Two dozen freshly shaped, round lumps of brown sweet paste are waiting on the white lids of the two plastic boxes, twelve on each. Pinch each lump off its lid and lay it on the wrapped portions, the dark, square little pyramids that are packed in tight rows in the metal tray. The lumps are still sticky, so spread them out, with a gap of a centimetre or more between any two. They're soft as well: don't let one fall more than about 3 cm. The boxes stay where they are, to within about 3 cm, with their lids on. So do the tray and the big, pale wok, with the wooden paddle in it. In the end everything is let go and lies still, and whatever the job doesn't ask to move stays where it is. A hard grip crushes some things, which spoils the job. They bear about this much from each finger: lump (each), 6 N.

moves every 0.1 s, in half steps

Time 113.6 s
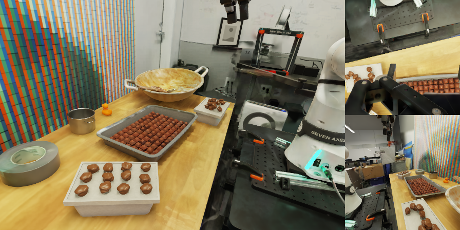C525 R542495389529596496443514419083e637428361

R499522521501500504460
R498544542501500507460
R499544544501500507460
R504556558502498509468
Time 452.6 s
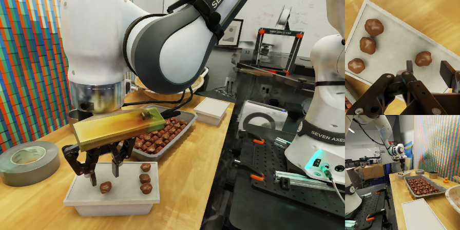C525 R468577327500600500420500440040e562449365

R485538497
R485548497
R494538495498500501500
R501526494
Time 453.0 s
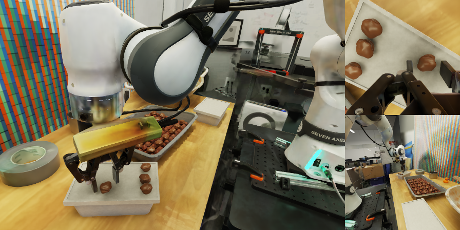C525 R468582328502600500420502440040e559451365

R498512494500498503482
R495504494498500504482
R494500495499500506485
R493500498499500506494
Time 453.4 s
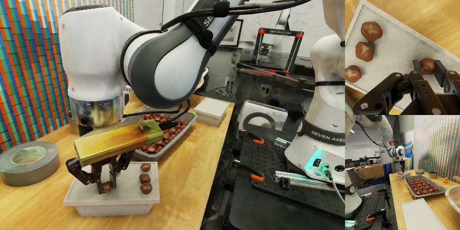C525 R468583327502600501420502440022e559452364

R493500498
R493500498
R493500498
hold
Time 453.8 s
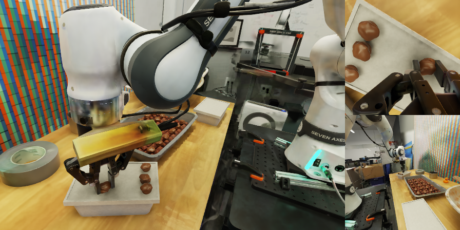C525 R467583327501600500420501440023e559452364

hold
R504504502
R505504504
R505490504
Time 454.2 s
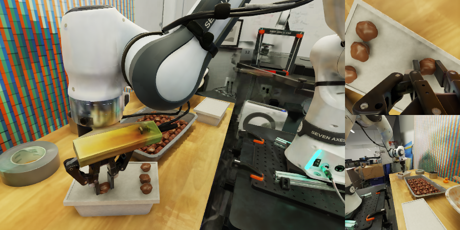C525 R467583327500600500420500440023e559452364

R502474503
R502454503
R502434503
R505438504
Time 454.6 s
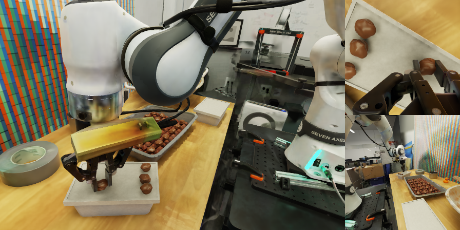C525 R466580327498600499420498440023e560451364

R511452504
R518468504501500494500
R521482504501500492500
R522488503501500492500
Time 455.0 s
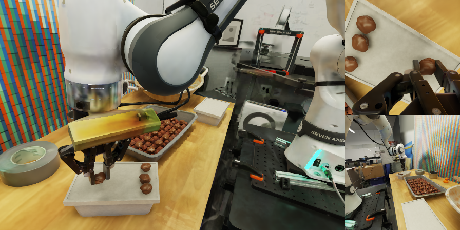C525 R465576327497600500420498440023e562449364

R520486502499500493500
R516486501
R510486500
R508490501
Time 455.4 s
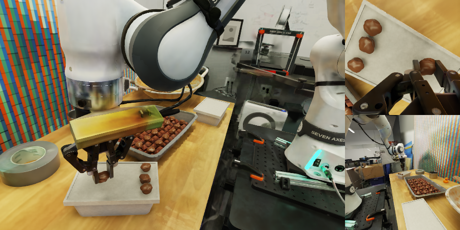C525 R467575327500600500420500441023e562448365

R504496502
hold
hold
R497504500
